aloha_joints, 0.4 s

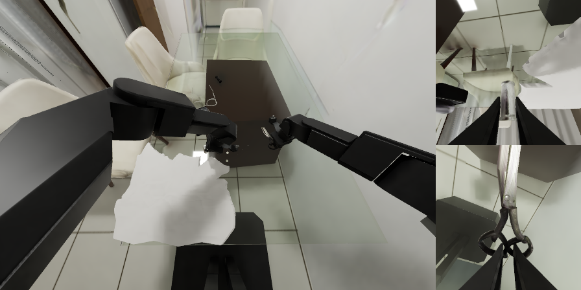R joints -40 36 66 -70 -59 -8 69, 562 -262 29, 2 1 -100, 39 -92 0, 13. L joints 65 -3 -116 60 60 -25 -83, 531 77 47, 6 54 -84, -99 11 1, 20. Torso joints 20. Base. Camera 220 25 609, 51 0 -86, 1 -100 0
[1.130, -0.059, -2.033, 1.039, 1.056, -0.431, -1.447, 0.20, -0.705, 0.629, 1.150, -1.223, -1.024, -0.141, 1.196, 0.13, 0.020, 0.000, 0.000, 0.000]

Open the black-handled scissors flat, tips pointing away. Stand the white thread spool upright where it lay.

[1.126, -0.041, -2.069, 1.007, 1.059, -0.434, -1.411, 0.08, -0.705, 0.629, 1.151, -1.208, -1.024, -0.134, 1.186, 0.00, 0.020, 0.000, 0.000, 0.001]
